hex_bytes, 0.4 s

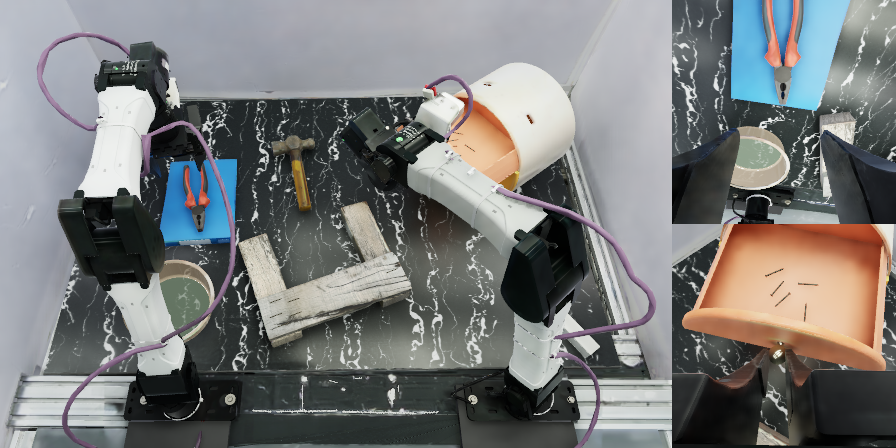R 179 719 568, 61 39 69, 75 -1 -66, 16. L -301 757 572, -7 96 27, 97 1 23, 72. Camera 944, 0 86 50, 100 0 0

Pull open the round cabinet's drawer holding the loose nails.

8097F97F680080A7FEFFF80080080080080080037A
